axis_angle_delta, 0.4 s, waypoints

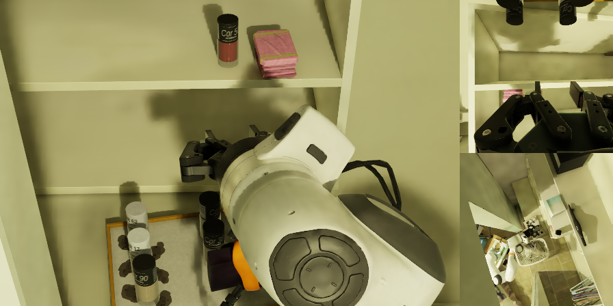R 651 -376 994, 80 -48 -35, 52 85 2, 47. Camera 169 65 1504, 57 -52 -63, -68 -74 -1

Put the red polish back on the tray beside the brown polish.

position: 5.1 -6.1 6.2; rotation: 0.03 0.85 0.53 2.8; gripper: 4.7
